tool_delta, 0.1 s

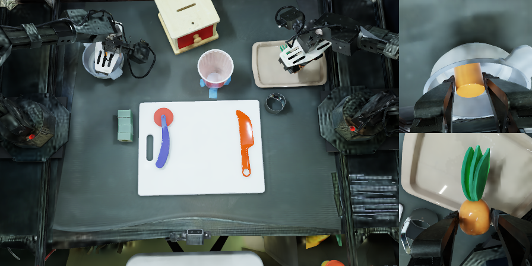R 280 915 382, -1 100 -1, 87 2 49, 39. L -286 949 424, -24 97 6, -17 2 -98, 34. Camera 982, 0 98 20, 100 0 0

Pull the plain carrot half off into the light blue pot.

R500509521499500497461 L497508508497499499466
